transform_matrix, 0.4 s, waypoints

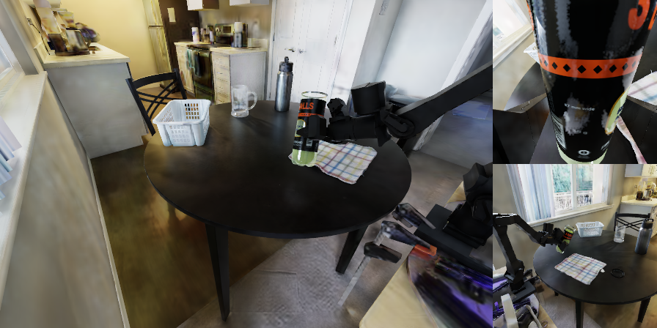R 407 95 136, 90 15 -40, -2 -92 -38, 71. Camera 66 591 410, 66 -51 -56, -61 -79 0
matrix: 0.427 -0.020 0.904 0.407 -0.355 -0.923 0.148 0.095 0.831 -0.384 -0.401 0.136; gripper: 0.071

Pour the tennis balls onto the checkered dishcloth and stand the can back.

matrix: 0.359 -0.488 0.795 0.412 -0.763 -0.644 -0.051 0.039 0.537 -0.589 -0.604 0.128; gripper: 0.060
